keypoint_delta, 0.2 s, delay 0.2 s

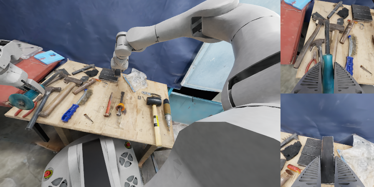R -54 475 697, -8 81 58, 99 0 14, 42. L -376 445 370, 8 93 37, 100 -8 0, 39. Base. Head -27 47. Camera 577, 16 68 71, 97 -23 0

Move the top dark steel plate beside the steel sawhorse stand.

R512496496544499508460499495 L511499503460504500538497500 B500500500 E500500
